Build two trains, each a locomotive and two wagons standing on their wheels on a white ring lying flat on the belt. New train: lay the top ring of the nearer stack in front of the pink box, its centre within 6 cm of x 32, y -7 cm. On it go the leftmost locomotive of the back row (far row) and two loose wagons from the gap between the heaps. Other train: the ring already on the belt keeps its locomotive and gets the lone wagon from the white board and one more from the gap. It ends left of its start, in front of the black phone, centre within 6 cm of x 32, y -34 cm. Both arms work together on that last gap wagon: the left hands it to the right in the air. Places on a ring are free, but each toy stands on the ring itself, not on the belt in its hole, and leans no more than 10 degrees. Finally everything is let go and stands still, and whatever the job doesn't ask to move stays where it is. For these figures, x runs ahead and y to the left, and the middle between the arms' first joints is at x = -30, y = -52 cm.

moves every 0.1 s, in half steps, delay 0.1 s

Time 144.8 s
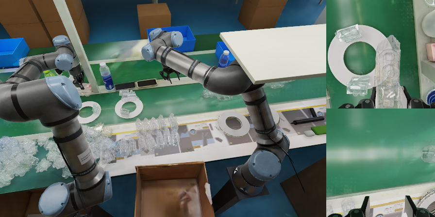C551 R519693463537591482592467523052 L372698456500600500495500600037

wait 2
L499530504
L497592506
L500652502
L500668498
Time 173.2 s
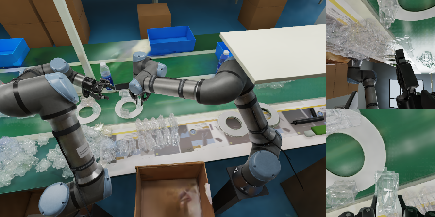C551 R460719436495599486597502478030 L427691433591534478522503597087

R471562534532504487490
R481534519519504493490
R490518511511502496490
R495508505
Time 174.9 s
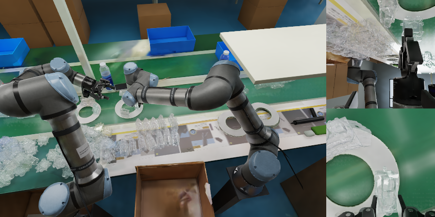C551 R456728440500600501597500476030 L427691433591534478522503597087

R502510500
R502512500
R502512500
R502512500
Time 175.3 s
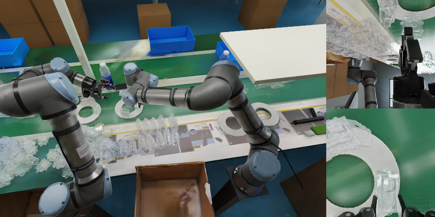C551 R456729440500600501597500476030 L427691433591534478522503597087

R502510500
R502510500
R502510498
R502510498
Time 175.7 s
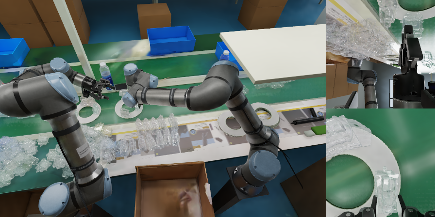C551 R456730440500600501597500476030 L427691433591534478522503597087

R504510499
R500500500
hold
R500498500
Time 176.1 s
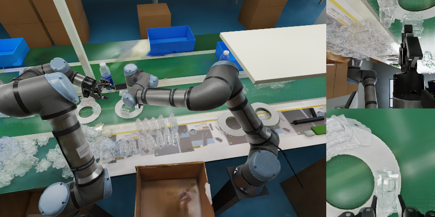C551 R456730440500600501597500476030 L427691433591534478522503597087

R500496498
hold
hold
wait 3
R500498500500500500522
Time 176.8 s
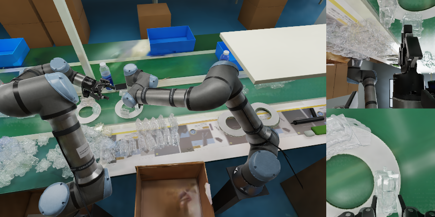C551 R456730440501600500597499476030 L427691433591534478522503597087

R500498500500500500522
R500500502500500500522
R500500502500500500522
R500490502500500500516
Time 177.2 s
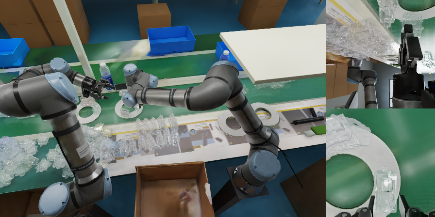C551 R456730440501600500597499476051 L427691433591534478522503597087

R500478500
R502458500
R502438500
R502434500
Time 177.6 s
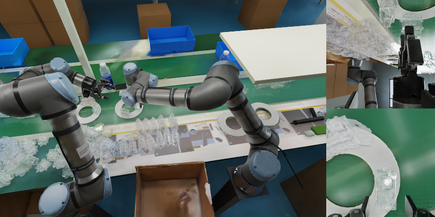C551 R456726440501600500597499476052 L427691433591534478522503597087

R502434500
R500452500
R500468500
R500482500
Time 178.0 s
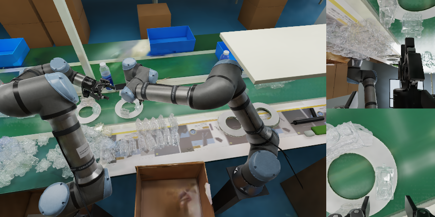C551 R456719440501600500597499476052 L427691433591534478522503597087

R500492500
R500496500
hold
hold
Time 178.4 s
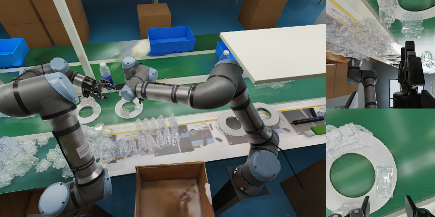C551 R456718440501600500597499476052 L427691433591534478522503597087

R513498510500498498500
R548486531497490491500
R600468559493478481500
R663446589488466470500
R721422608480456461500
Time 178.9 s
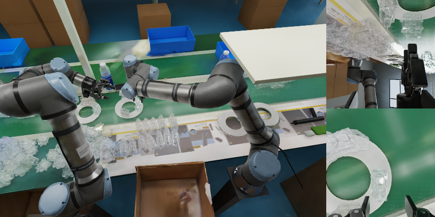C551 R463716444506600499598494481052 L427691433591534478522503597087

R687434589483464467500
R716418587475458464500
R731408577469456465500
R685424558472466472500
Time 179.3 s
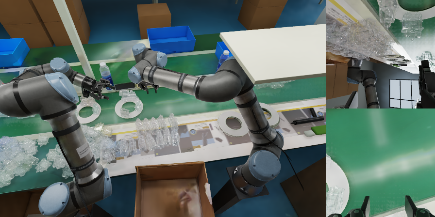C551 R488707456522597493598478500052 L427691433591534478522503597087

R695416549468464473500
R680420539469468477500
R653432529472472482500
R610450518480480487500
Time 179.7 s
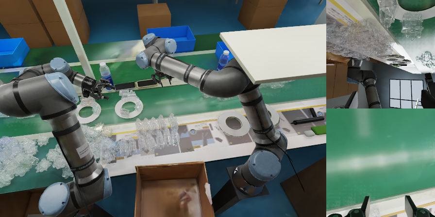C551 R511697462534593485593469517052 L427691433591534478522503597087

R569470510487488492500
R538484506492494497500
R518494505
R510498503
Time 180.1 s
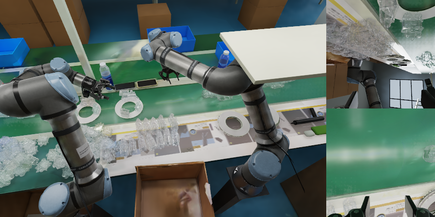C551 R519693463538591481591467523052 L427691433591534478522503597087

R504500503
hold
hold
hold
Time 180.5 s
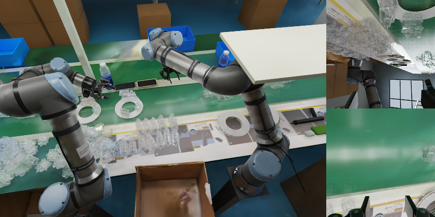C551 R519693463537591481591467524052 L427691433591534478522503597087

hold
hold
hold
hold
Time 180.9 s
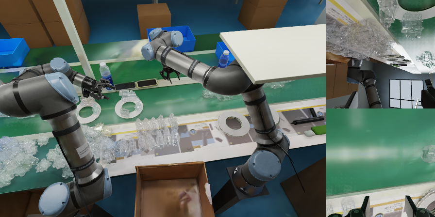C551 R519693463537591481592467524052 L427691433591534478522503597087

hold
hold
hold
hold
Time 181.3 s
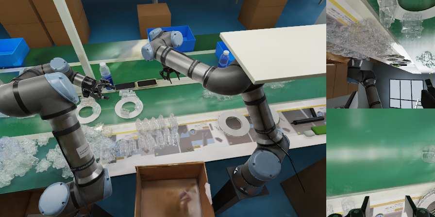C551 R519693463537591481592467524052 L427691433591534478522503597087

hold
hold
hold
hold
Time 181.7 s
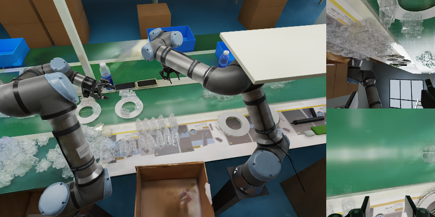C551 R519693463537591481592467524052 L427691433591534478522503597087

done
